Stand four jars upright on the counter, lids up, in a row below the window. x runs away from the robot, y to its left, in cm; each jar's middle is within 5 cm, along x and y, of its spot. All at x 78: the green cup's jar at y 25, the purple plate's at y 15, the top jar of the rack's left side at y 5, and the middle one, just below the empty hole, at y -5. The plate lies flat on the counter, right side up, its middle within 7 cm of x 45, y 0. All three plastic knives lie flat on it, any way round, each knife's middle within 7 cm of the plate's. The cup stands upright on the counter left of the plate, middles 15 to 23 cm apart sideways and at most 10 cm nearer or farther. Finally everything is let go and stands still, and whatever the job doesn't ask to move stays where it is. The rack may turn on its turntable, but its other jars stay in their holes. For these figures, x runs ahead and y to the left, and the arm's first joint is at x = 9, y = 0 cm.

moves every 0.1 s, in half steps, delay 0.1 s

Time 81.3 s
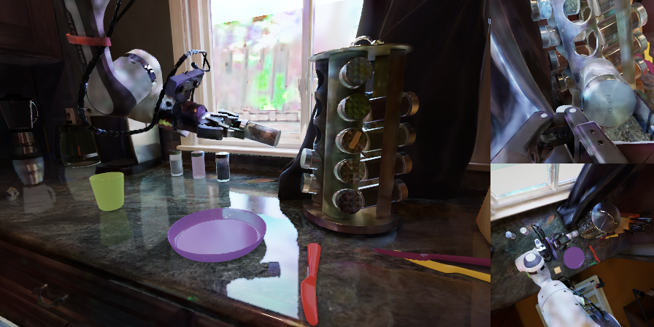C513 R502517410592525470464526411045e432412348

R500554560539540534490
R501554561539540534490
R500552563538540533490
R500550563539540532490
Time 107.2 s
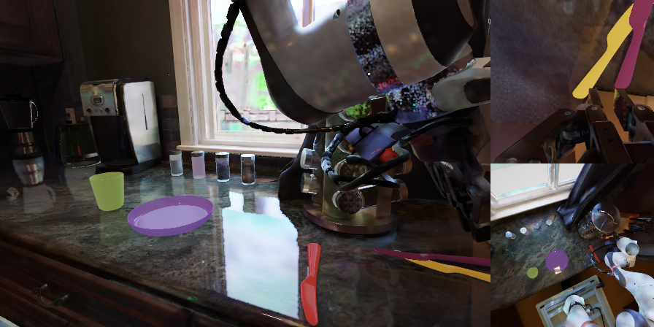C513 R574545333541591497522493597016e464416309

R504508501
R504508501
R506506499
R504506498
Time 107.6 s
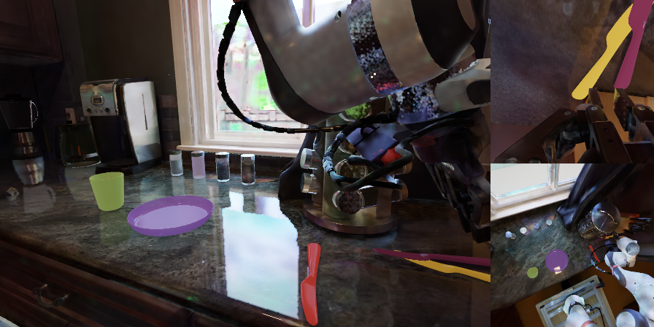C513 R574545333541591498522493597016e464417308

R503502500
hold
hold
hold
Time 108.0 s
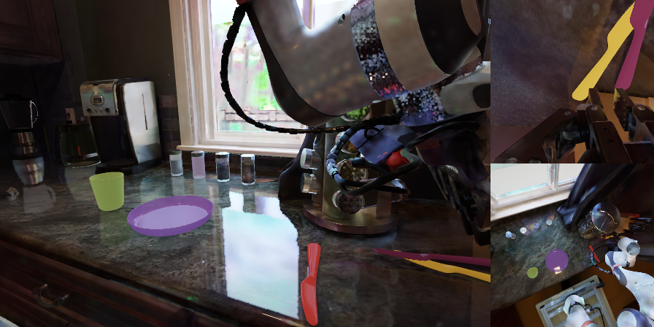C513 R575546332540591498521492597016e465417308

hold
hold
hold
R510508507498502499519
R520516517498502499519
